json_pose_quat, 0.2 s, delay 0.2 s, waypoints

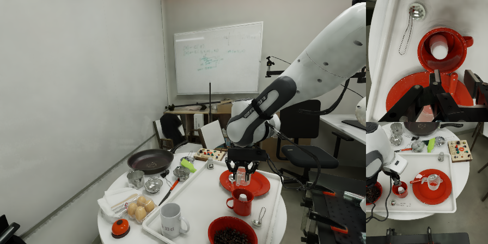R 457 39 156, 1 -6 -100, 96 28 -1, 39. Camera 315 732 595, 50 -83 -26, -86 -51 -5
{"arm": {"position": [0.457, 0.039, 0.156], "rotation": [0.019, 0.599, 0.801, -0.021], "gripper": 0.039}}

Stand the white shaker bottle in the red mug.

{"arm": {"position": [0.445, 0.051, 0.195], "rotation": [-0.002, 0.615, 0.789, -0.003], "gripper": 0.090}}
